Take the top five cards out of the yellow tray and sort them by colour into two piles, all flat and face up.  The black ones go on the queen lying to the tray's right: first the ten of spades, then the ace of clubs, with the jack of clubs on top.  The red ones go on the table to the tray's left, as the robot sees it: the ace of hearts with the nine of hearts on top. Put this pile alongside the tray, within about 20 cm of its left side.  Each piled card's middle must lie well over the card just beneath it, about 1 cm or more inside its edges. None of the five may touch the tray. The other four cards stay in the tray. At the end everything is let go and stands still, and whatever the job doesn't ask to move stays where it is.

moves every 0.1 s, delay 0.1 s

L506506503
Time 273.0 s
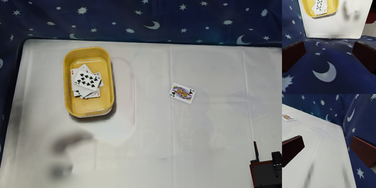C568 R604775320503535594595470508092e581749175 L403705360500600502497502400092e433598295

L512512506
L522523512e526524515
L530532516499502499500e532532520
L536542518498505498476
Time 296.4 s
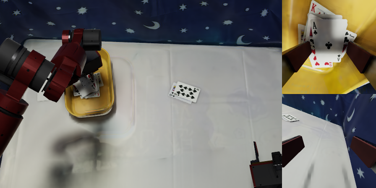C568 R604775320503535594595470508092e581749175 L450793378499600500417499444069e456664323

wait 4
L500501500
hold
L500501500
L500502500
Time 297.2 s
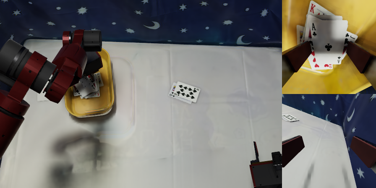C568 R604775320503535594595470508092e581749175 L450794377500600500417499444069e456665323

hold
hold
hold
hold
L500500500500500500483
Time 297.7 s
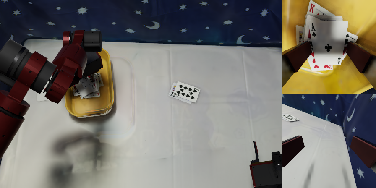C568 R604775320503535594595470508092e581749175 L450794377500600499417499444069e456665323

L500500500500500500483
L500500500500500500494
hold
hold
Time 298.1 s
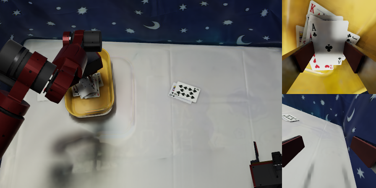C568 R604775320503535594595470508092e581749175 L450794377500600499417499444056e456665323

hold
L500496500500500500506
L500491500
L500480501
L500470500
L501469501
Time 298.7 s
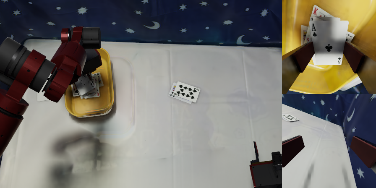C568 R604775320503535594595470508092e581749175 L450788377499600500417499444056e456661322

L501472501
L500484501
L500495501
hold
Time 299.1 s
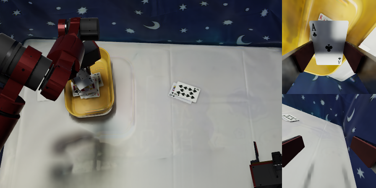C568 R604775320503535594595470508092e581749175 L450779378500600500417500444056e457654319

hold
L509498500
L519497499
L535495498501500497500
L547494498502500494500
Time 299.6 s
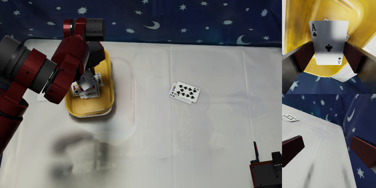C568 R604775320503535594595470508092e581749175 L458778377501600500417501444056e460654317

L559494498503498490500
L566495498504496487500
L568497498505494485500
L568499498505494484500
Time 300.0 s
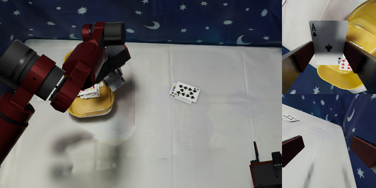C568 R604775320503535594595470508092e581749175 L486776375520598506422519440056e464653313

L568502498503494486500
L569504497502494488500
L569510495500495492500
L567513496499496496500
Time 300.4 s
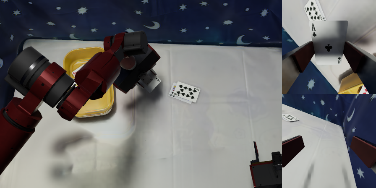C568 R604775320503535594595470508092e581749175 L511777374535593511432533435055e468657310

L561519495
L553523495
L537526495
L523527495
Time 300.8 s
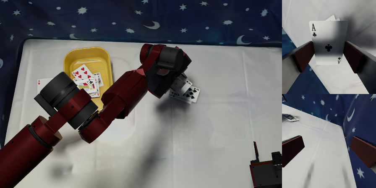C568 R604775320503535594595470508092e581749175 L538786372537592512434535433056e475678305

L512521497
L504516497
L501508499500500501514
L500503499500500500512
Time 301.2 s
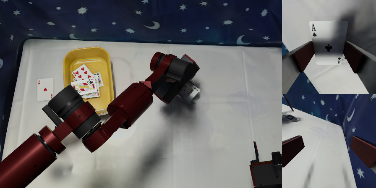C568 R604775320503535594595470508092e581749175 L542792371537592511434534433065e475690304

hold
hold
hold
hold
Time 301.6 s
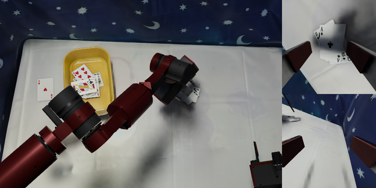C568 R604775320503535594595470508092e581749175 L541792370537592511434534433068e475688304

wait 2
L498492500
L496484501
L481476502
L467473501
L454474503498495500500
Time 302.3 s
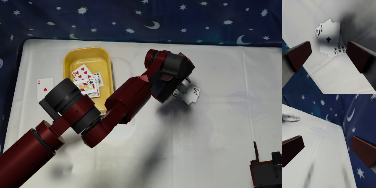C568 R604775320503535594595470508092e581749175 L535786370537592510433534433068e475678305

L443478504496489500500
L441484504493482501500
L444489503491478503500e486472508
L446493502490475506500
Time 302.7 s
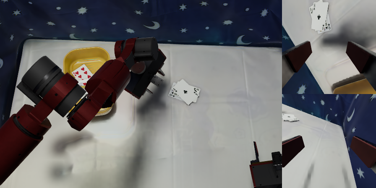C568 R604775320503535594595470508092e581749175 L509779372532594510451525416068e471659308

L447495501489473508500
L448497501490473509500
L449499501491473510500
L448501501492474510500
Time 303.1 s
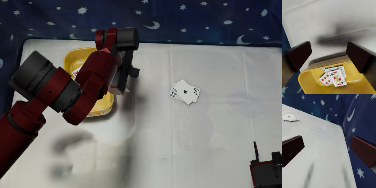C568 R604775320503535594595470508092e581749175 L486777374516599505489507401068e469656309

L445502501494475511500
L447504500496481509500
L449505500497486507500
L459506500498491504500
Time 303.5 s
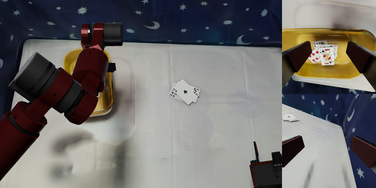C568 R604775320503535594595470508092e581749175 L466778375503600502516501401068e469658310

L466507500499496501500
L476507500
L484505500
L493502500
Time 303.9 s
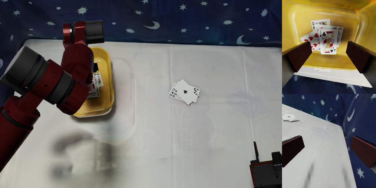C568 R604775320503535594595470508092e581749175 L453781375500600500522500402068e465658315

hold
hold
hold
L499507500
L498513500
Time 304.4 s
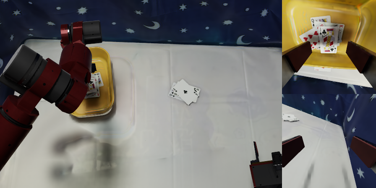C568 R604775320503535594595470508092e581749175 L452782375500600500522500402068e464659315

L498518500500500501500
L497522501
L498521500
L499518500499500501500
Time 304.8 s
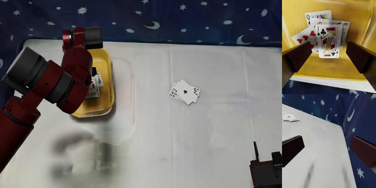C568 R604775320503535594595470508092e581749175 L451790375500600500522500402068e463665317

L499512500
L499509499
L500505499
L500503500
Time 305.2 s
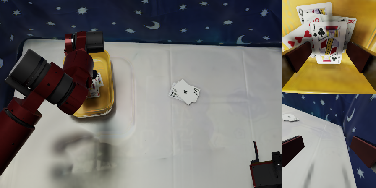C568 R604775320503535594595470508092e581749175 L451794375499600499522499402068e463668318

hold
hold
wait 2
L500500500500500500494
L500500500500500500494
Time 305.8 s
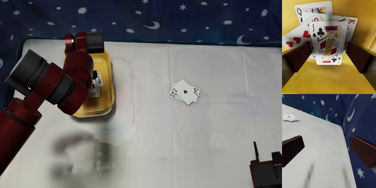C568 R604775320503535594595470508092e581749175 L451795375499600499522499402064e463669318

L500500500500500500488
L500500500500500500489
hold
hold
